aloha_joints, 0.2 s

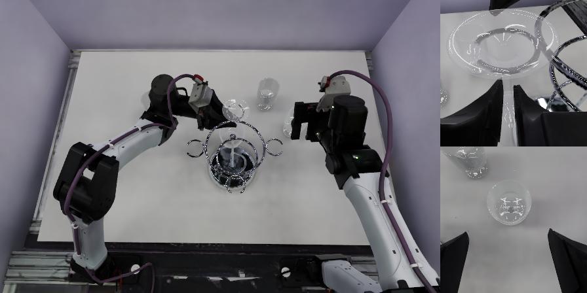R joints 4 78 61 -19 0 0, 393 -272 187, 81 6 -59, 8 -100 0, 86. L joints -25 125 84 44 76 -4, 395 -61 182, -19 -98 0, -98 19 3, 10. Camera 71 -37 850, 35 2 -94, 2 -100 -1
[-0.444, 2.184, 1.458, 0.772, 1.318, -0.073, 0.12, 0.076, 1.358, 1.059, -0.323, 0.002, -0.001, 0.99]

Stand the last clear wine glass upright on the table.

[-0.434, 2.206, 1.541, 0.750, 1.325, -0.075, 0.00, 0.076, 1.358, 1.059, -0.323, 0.002, -0.001, 1.00]
